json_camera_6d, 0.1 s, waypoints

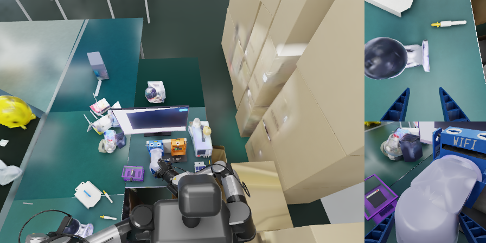R -175 303 1352, -61 -25 75, 73 -54 42, 87. L -605 633 1064, 6 33 94, 98 15 -11, 41. Camera 1450, 0 -55 -83
{"right": {"position": [-0.175, 0.303, 1.352], "rotation": [-0.300, -0.805, -0.511, 0.733, -0.538, 0.417], "gripper": 0.087}, "left": {"position": [-0.605, 0.633, 1.064], "rotation": [0.180, -0.932, 0.315, 0.982, 0.152, -0.113], "gripper": 0.041}}

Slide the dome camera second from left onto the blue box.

{"right": {"position": [-0.175, 0.304, 1.352], "rotation": [-0.303, -0.805, -0.510, 0.731, -0.540, 0.417], "gripper": 0.101}, "left": {"position": [-0.605, 0.633, 1.064], "rotation": [0.180, -0.931, 0.317, 0.982, 0.150, -0.115], "gripper": 0.042}}
